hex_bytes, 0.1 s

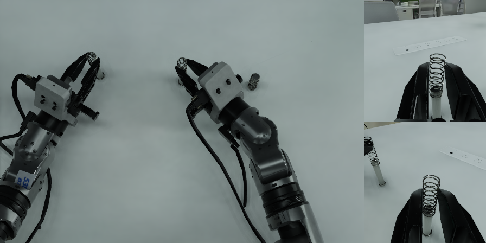R 4 882 270, -67 21 71, 73 1 69, 15. L -148 879 279, 50 2 87, 87 1 -50, 15. Camera 969, 0 98 20, 100 0 0

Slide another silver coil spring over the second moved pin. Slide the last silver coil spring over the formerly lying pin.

7F77FD8008007F6802E4B805801803800800800E50
